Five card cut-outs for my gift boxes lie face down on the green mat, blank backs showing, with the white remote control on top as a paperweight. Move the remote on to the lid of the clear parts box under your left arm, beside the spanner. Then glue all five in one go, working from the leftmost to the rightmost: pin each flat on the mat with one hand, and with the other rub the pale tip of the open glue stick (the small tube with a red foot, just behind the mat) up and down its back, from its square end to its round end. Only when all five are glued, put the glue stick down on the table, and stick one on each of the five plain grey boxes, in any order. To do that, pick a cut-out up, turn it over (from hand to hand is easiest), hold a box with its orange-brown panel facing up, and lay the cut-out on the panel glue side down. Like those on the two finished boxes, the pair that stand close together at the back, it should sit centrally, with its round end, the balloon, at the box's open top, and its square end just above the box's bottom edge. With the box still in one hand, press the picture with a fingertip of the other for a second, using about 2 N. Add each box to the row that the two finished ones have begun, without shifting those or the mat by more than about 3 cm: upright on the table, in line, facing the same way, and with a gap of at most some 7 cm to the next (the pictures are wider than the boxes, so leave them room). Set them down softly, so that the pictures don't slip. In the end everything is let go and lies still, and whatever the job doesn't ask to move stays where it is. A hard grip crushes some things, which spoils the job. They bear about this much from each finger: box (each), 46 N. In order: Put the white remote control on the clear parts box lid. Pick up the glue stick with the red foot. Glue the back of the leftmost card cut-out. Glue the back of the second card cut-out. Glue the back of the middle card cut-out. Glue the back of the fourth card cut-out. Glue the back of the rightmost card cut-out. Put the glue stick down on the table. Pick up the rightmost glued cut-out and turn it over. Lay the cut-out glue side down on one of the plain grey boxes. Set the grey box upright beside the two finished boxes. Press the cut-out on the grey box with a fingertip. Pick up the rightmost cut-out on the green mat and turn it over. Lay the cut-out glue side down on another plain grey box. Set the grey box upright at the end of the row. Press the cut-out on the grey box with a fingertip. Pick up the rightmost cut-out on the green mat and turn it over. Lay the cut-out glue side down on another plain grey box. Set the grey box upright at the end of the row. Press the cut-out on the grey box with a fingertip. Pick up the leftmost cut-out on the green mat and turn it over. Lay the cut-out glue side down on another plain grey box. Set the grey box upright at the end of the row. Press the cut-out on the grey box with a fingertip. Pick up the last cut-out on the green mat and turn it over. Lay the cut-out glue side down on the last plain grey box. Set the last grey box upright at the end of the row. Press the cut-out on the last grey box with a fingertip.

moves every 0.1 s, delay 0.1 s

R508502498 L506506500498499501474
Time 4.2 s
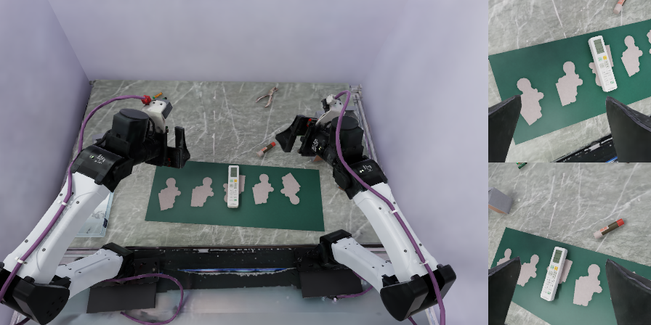C561 R546671367458540581588541526088 L467674354537564567593478470088

R516504496 L512513501497498502474
R523506493 L526528502493495505481
R524506491 L537539503490492507500
R513503491501496499500 L547549507488488509500
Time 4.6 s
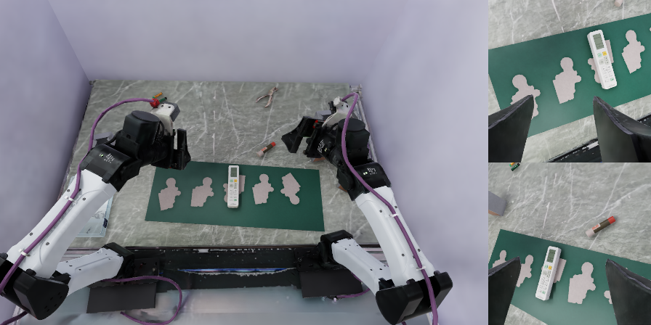C561 R552673367461541583589541522088 L472679353535569563593480470062

R504502494501495499500 L550553510488484510500
R497501496500495499500 L553551513489482509500
R496501497500496499500 L555545516491481508500
R498500498 L555540516493481507500
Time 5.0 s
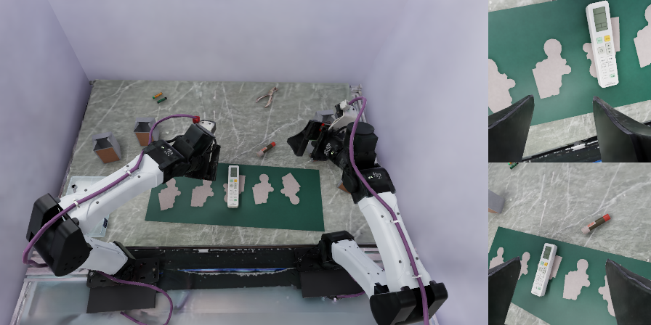C561 R554673366460540582588541523088 L488701353519585550597490480062

R498500499 L552542513492482507500
L540540508493484507500
L530537505494487506500
L515525503497490504500
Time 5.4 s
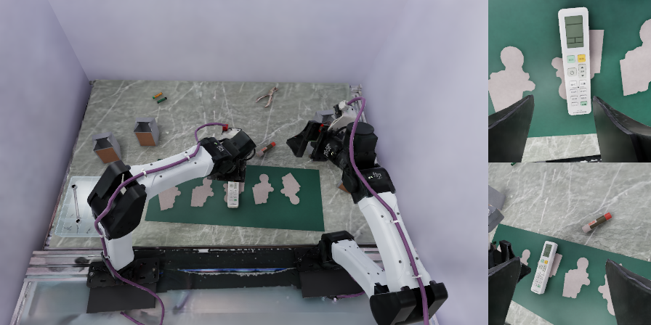C561 R554673365458541581588540525088 L505717356505591542600497493062

L508514503500493502500
L503503503502495501500
L503497504503497501500
L503497503502498501500
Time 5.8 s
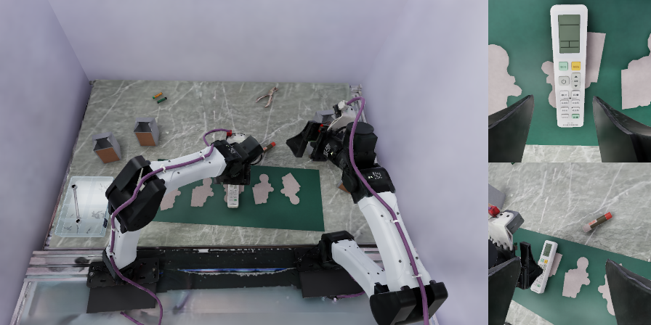C561 R554674365458541581588540525088 L507723356501592539600500499062

L503497503
L503497503
L503496503
L502496502
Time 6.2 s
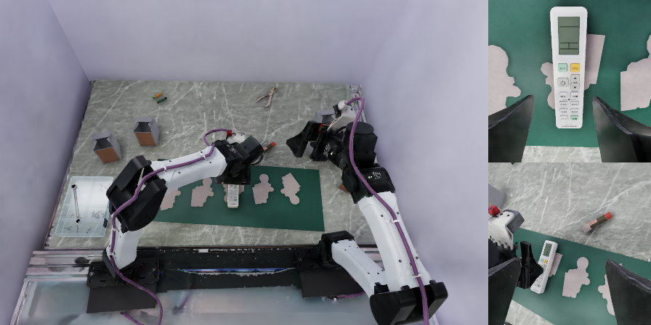C561 R554674365458541581588540525088 L507723357500592540600500500062

hold
hold
L498501499
hold
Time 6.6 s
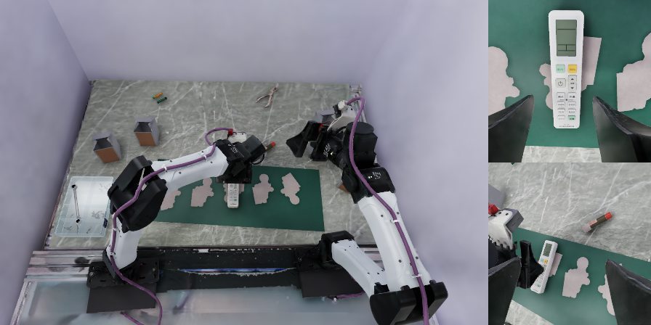C561 R554674365458541581588540525088 L508722357499591541600500500062

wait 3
L501504500
L501507500
L502515501
L502520501
L502521501
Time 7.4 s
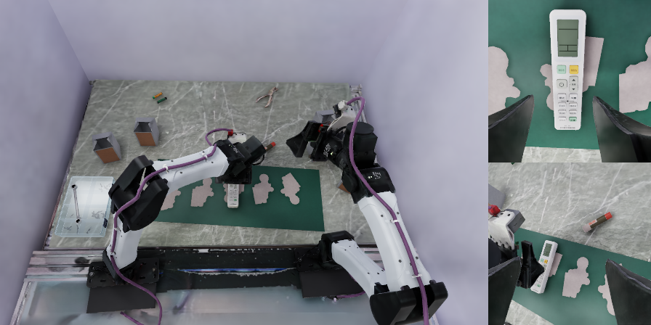C561 R554674365458541581588540525088 L508723357499591541600501501062

L501521500
L501518500
L502516500
L501516499
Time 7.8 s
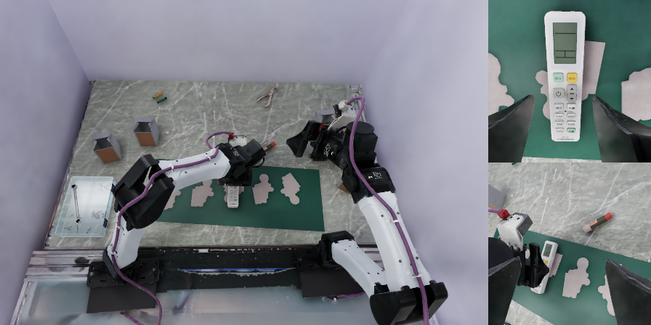C561 R554673365458541581588540526088 L508728358499591540600501501062

L501515499
L500515499501500499500
L500515500
L499513499
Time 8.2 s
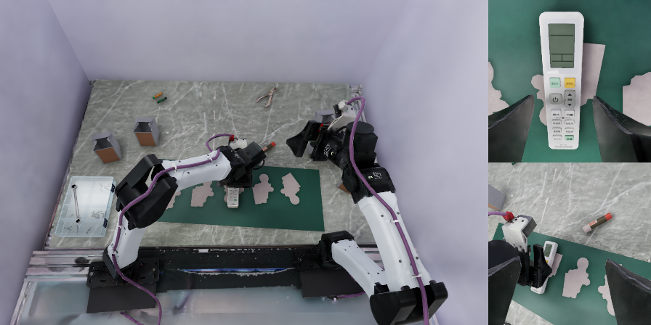C561 R554673365458541581588540526088 L508731357499591541600501500062

L500510500
L499508499
L499507499
L498507499
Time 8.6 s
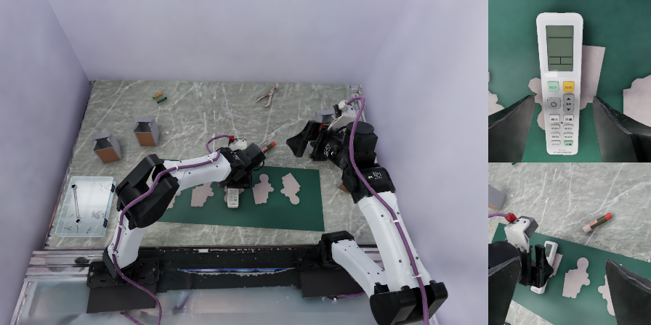C561 R554673365458541581588540526088 L509732358500591541600500500062

L498507498
L498506498
L499503499
hold
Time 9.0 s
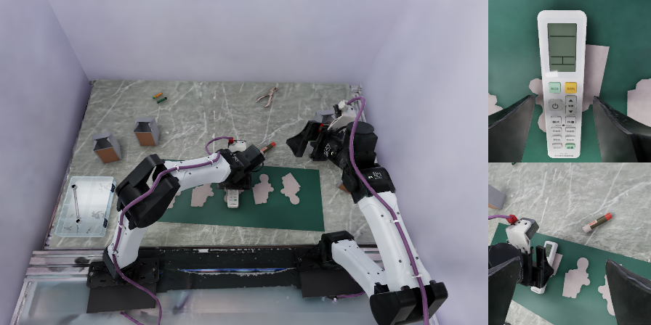C561 R554673365458541581588540526088 L508734357499591541600500500062

hold
hold
hold
hold
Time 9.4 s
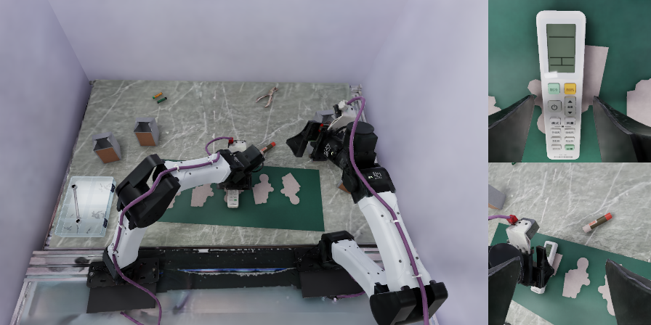C561 R554673365458541581588540526088 L508734357500591541600500500062

L500500500500500500465
L500500500500500500465
L500500500500500500476
L500500500500500500492
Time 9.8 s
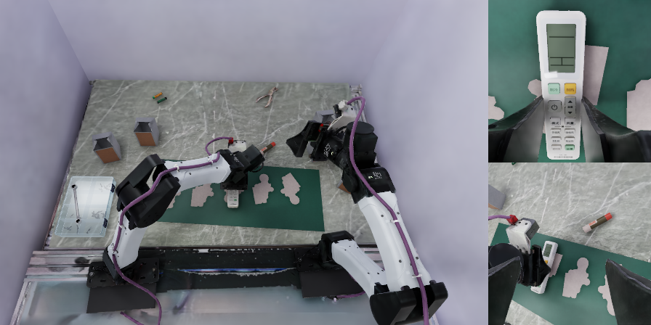C561 R554673365458541581588540526088 L508734357500591541600500500036

L500500500500500500492
L500500500500500500492
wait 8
R498506503495503501460 L500495500
R496512507490505501460 L499490500
R491526515479510501467 L498480500
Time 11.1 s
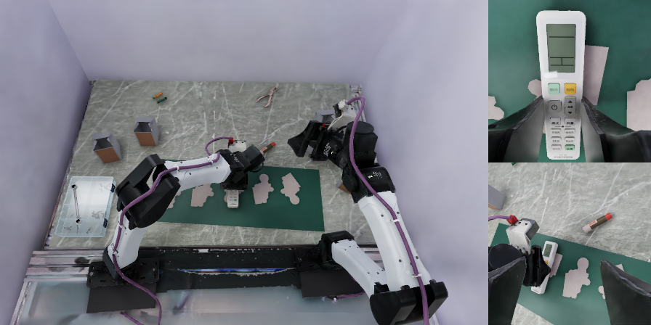C561 R554673366459541581588541524064 L508734357500591541600500500036

R487538521470514501494 L497469499
R483550526460519502500 L486459497
R484560527454523502500 L477451497
R485562525450526501500 L459449495502500498490
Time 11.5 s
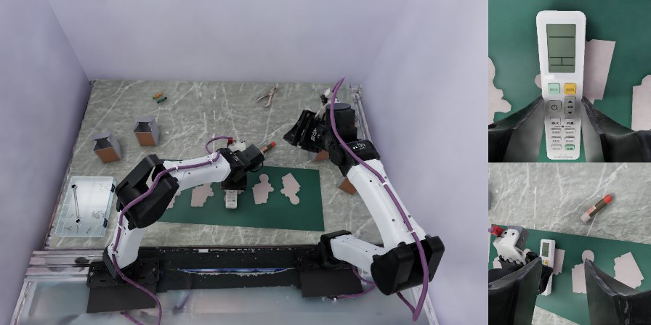C561 R549684375467564569589545501045 L507731356498592540600503500036

R484559521450526501500 L441455491
R483558518449526501500 L423468487
R483559513448526501500 L418477485
R483559508447525501500 L420481484499504499490
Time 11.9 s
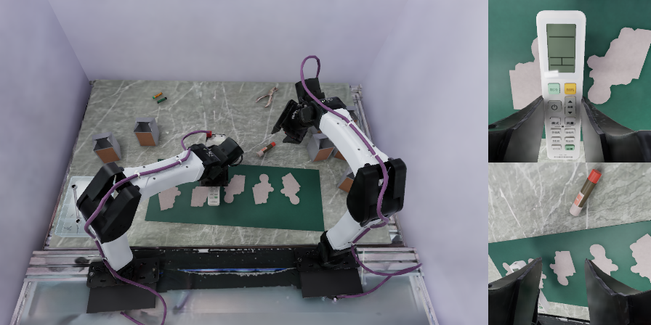C561 R543701388479589539584538460045 L489720353497591542600502504036

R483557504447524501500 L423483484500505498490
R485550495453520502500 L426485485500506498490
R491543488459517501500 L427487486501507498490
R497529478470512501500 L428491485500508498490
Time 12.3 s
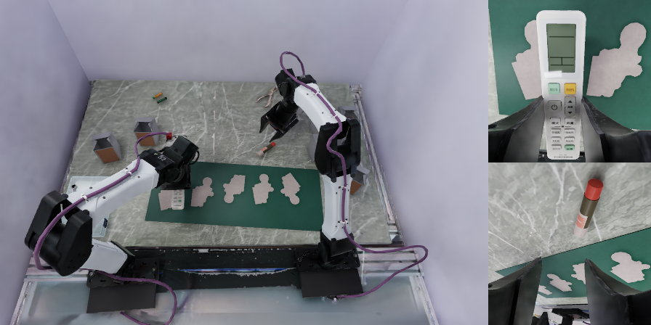C561 R536720398482598504572516432045 L461717348494591541600502508036

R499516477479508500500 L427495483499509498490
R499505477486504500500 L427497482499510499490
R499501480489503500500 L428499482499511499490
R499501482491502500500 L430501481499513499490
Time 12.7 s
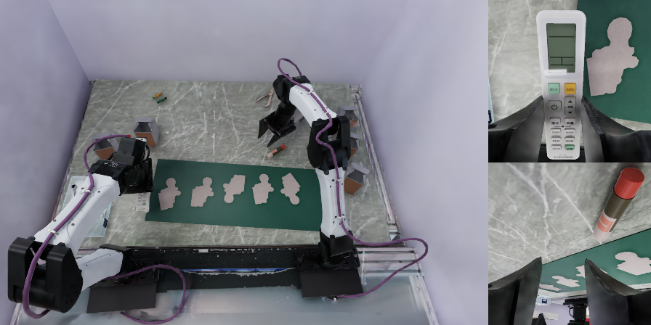C561 R536726397481598491566506426045 L434716344492591541599503513036

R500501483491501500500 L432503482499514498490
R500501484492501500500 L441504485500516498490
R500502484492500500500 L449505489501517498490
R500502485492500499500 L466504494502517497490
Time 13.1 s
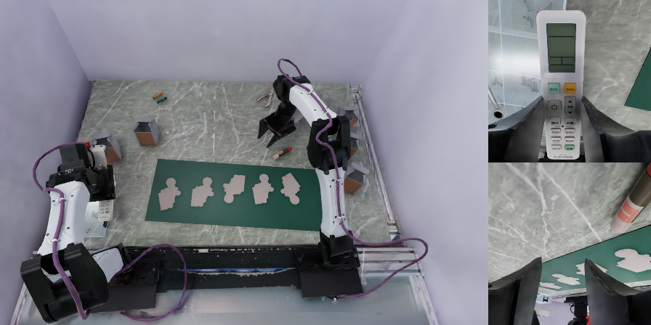C561 R536725396480597489566505425045 L408717337490592538599504516036

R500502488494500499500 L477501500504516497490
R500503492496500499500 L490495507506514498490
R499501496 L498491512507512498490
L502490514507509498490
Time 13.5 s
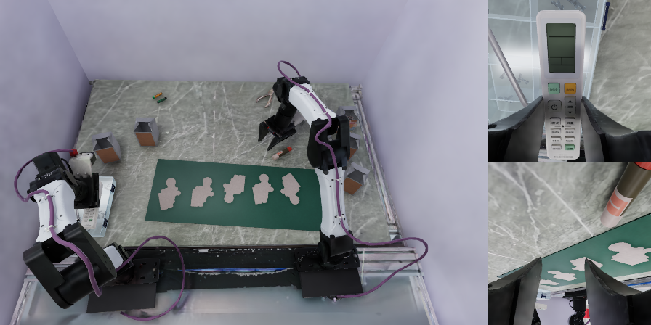C561 R536726393481597484565501424045 L400721333494594535599503510036

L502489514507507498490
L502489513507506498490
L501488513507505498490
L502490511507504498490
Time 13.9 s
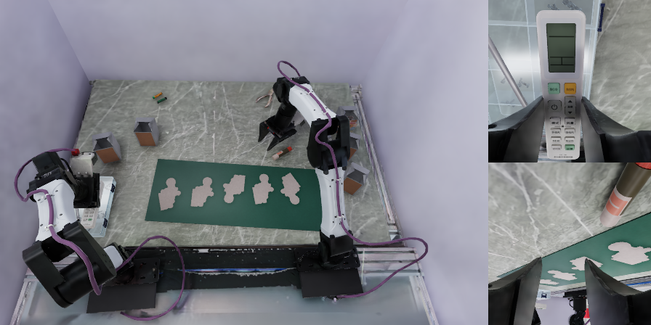C561 R536726393481597484565500424045 L400721333496593536600502505036

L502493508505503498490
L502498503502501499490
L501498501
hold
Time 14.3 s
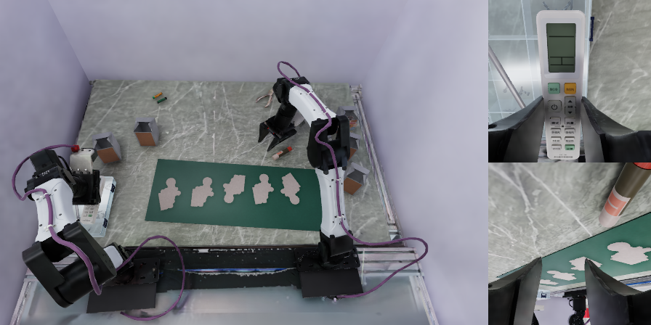C561 R536726393481597483565500424045 L401719336499591541600500501036

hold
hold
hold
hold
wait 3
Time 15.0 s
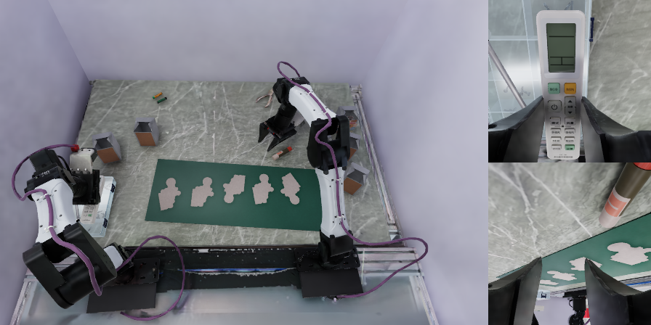C561 R536726393481597484565500424045 L401718336499591541600501501036

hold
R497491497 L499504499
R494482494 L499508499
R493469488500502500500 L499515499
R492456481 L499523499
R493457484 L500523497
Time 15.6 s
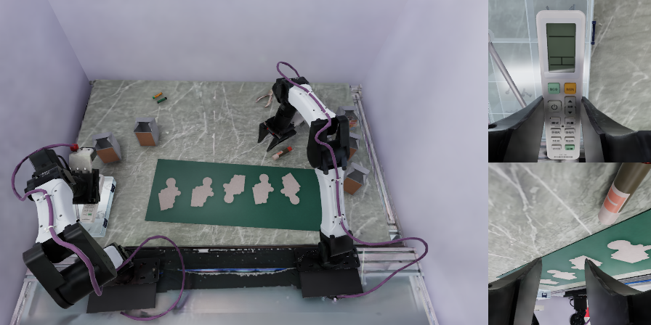C561 R535725392481597483564499424045 L400718337498590543600502502036

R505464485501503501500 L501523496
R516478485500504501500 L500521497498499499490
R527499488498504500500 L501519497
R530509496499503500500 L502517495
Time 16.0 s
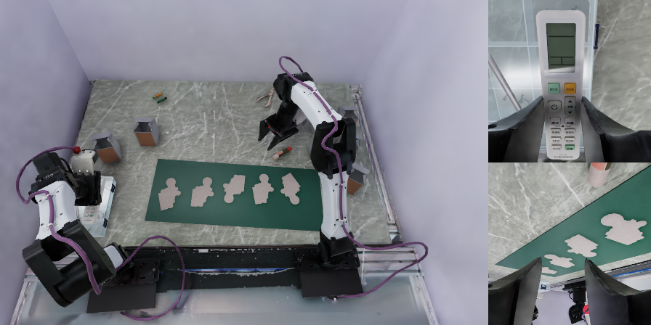C561 R536717387481597483563499423045 L400722337498590543600502502036

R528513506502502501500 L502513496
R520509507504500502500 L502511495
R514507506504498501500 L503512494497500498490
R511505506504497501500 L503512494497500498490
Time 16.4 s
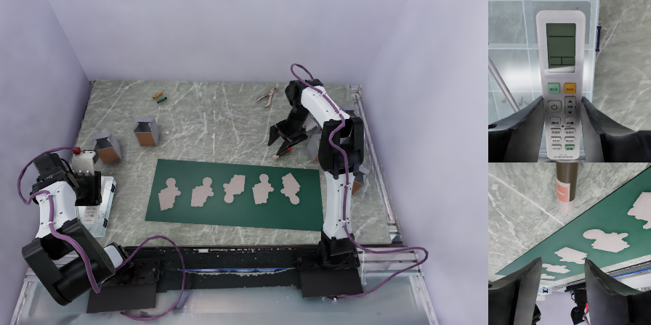C561 R544722386481596481559496419045 L400723338497590543600502502036

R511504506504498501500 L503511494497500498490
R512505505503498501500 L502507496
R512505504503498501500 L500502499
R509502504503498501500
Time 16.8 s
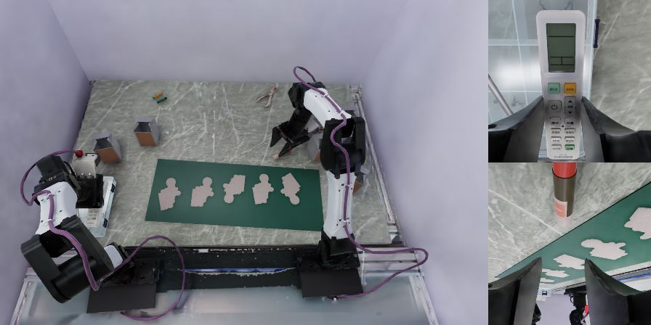C561 R547724387480596482559497419045 L401726336499591541600500502036

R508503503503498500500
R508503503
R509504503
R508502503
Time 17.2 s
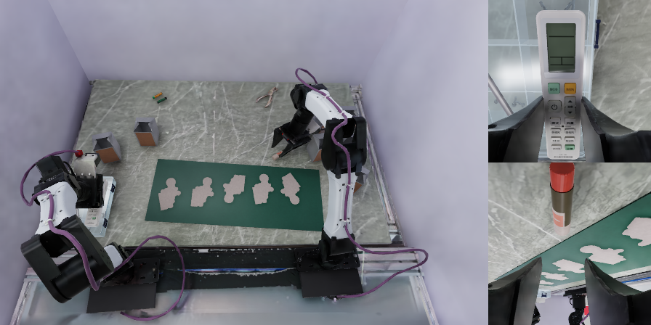C561 R548726387480596483559498420045 L401726336499591541600500502036

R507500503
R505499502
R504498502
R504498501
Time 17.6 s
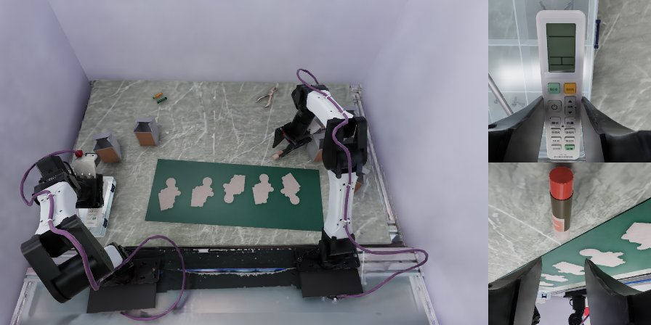C561 R549727388480597484559499419045 L401726336499591541600500502036

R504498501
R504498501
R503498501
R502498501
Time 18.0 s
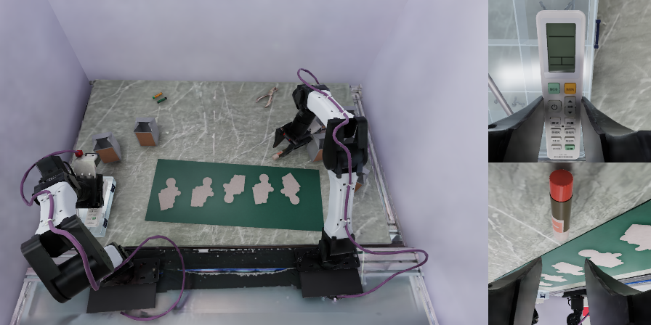C561 R549727388479597484560499420045 L401726336499591541600500502036

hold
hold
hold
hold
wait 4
